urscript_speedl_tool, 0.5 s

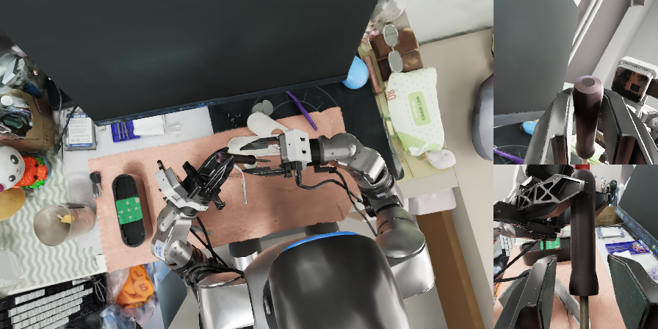R -1 521 54, -99 10 -10, -9 6 99, 36. L -36 485 55, 62 -37 69, 51 -48 -72, 18. Camera 743, 0 100 8, 100 0 0

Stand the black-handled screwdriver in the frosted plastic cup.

speedl(in_tool([0.036, 0.000, -0.047, 0.00, 0.00, 0.00]), a=5) # right
rq_move(143) # right
speedl(in_tool([0.000, 0.000, 0.000, 0.00, 0.00, 0.00]), a=5) # left
rq_move(254) # left
